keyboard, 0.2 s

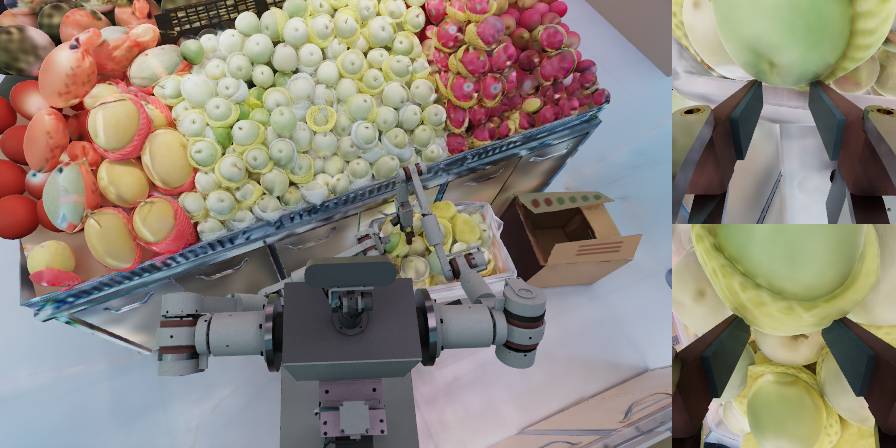R 250 1415 671, 16 95 -28, -27 32 91, 53. L 155 1437 638, 29 92 27, 30 18 -94, 34. Camera 2222, -1 89 46, 100 2 0

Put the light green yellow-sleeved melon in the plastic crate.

R> f2 x1 L> f2 x1
